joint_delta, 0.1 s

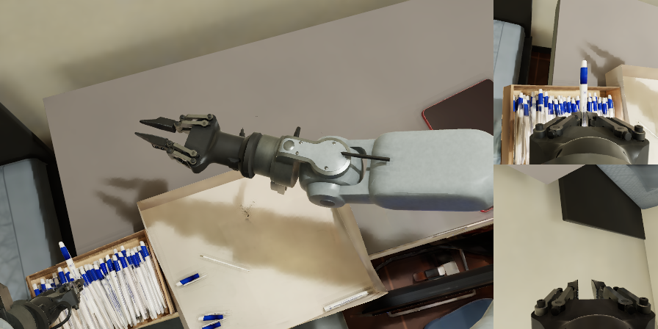R joints 13 32 -82 112 -106 -18 -8, 499 32 326, 57 80 -17, -80 59 9, 22. L joints 23 -7 45 -125 -115 23 -34, 327 229 150, 34 -29 -90, 0 -95 30, 9. Camera 152 -24 1248, 25 -8 -96, -32 -95 0

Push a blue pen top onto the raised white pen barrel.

R500500500500500500500501 L490483497514456539444491
